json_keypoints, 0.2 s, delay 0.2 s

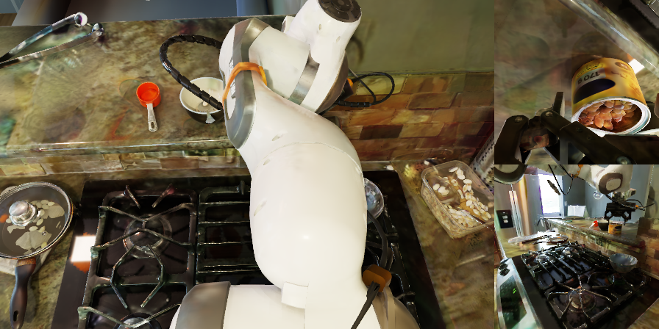R 797 -55 232, 33 27 -91, -62 79 1, 89. Camera 150 -3 873, 61 -1 -79, -3 -100 -1
{"arm": {"points": [757.2, -87.2, 340.4, 830.3, -98.1, 231.4, 763.3, -12.7, 232.0]}}

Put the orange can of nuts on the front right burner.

{"arm": {"points": [768.8, -68.9, 317.9, 842.9, -82.7, 210.0, 780.2, 5.6, 210.0]}}
